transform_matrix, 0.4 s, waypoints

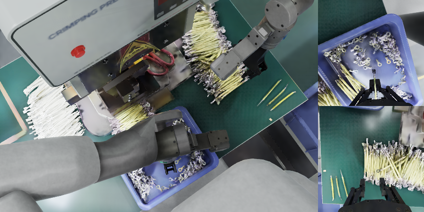R 290 -277 98, -3 25 -97, 99 10 0, 29. L 222 -20 40, -1 -3 -100, -93 37 0, 3. Camera 138 61 1070, 19 -13 -97, -57 -82 0
right matrix: -0.099 0.995 -0.025 0.290 0.964 0.102 0.245 -0.277 0.247 0.000 -0.969 0.098; gripper: 0.029
left matrix: -0.371 -0.929 -0.013 0.222 -0.928 0.371 -0.032 -0.020 0.035 0.000 -0.999 0.040; gripper: 0.003

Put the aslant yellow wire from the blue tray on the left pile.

right matrix: -0.098 0.995 -0.025 0.290 0.964 0.101 0.245 -0.277 0.246 0.000 -0.969 0.098; gripper: 0.030
left matrix: -0.489 -0.872 -0.014 0.304 -0.872 0.489 -0.034 0.102 0.036 -0.004 -0.999 0.060; gripper: 0.000
